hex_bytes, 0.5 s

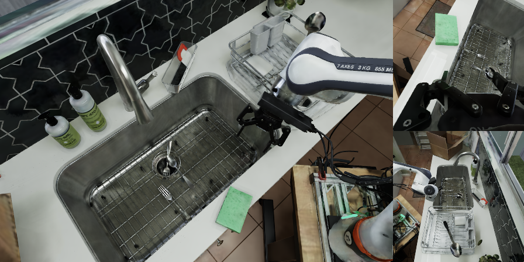R 160 695 328, -43 77 -47, -85 -18 50, 88. Camera 1043, 0 88 47, 100 1 0

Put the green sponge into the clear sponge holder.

95C65EAA997E93581C013
